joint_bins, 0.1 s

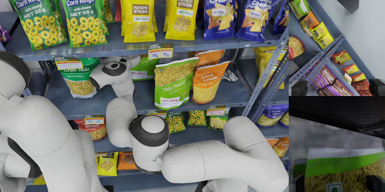R joints 97 85 -85 -95 -19 142 149, 645 88 226, 82 -57 7, -58 -82 2, 74. L joints 90 5 -17 -166 -102 156 -16, 94 557 -31, 47 11 -88, -74 60 -32, 78. Camera -290 96 865, 67 -7 -74, -10 -99 0

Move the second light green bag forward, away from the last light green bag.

129 128 128 128 128 126 128 227 128 128 128 128 128 128 128 255
